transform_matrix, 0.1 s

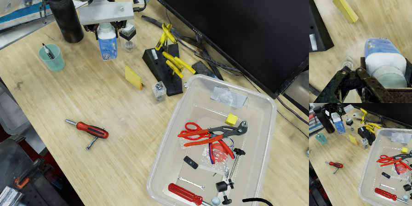R 613 225 177, -3 2 -100, -81 59 4, 58. Camera 309 -282 813, 33 32 -89, 69 -72 0
matrix: -0.590 -0.806 -0.034 0.613 -0.807 0.590 0.020 0.225 0.004 0.040 -0.999 0.177; gripper: 0.058

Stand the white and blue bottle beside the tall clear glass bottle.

matrix: -0.597 -0.802 0.001 0.613 -0.802 0.597 -0.007 0.233 0.005 -0.005 -1.000 0.144; gripper: 0.018
